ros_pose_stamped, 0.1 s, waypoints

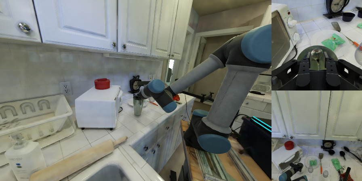R 442 -24 150, 52 -64 -57, -78 -63 0, 27. Camera 252 633 429, 30 -90 -31, -94 -33 6
pose: {position: {x: 0.4425, y: -0.0244, z: 0.1503}, orientation: {x: 0.798, y: -0.383, z: 0.420, w: 0.201}}
gripper: {position: 0.0269}

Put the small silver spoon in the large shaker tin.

pose: {position: {x: 0.4417, y: -0.0235, z: 0.1527}, orientation: {x: 0.797, y: -0.383, z: 0.419, w: 0.203}}
gripper: {position: 0.0380}
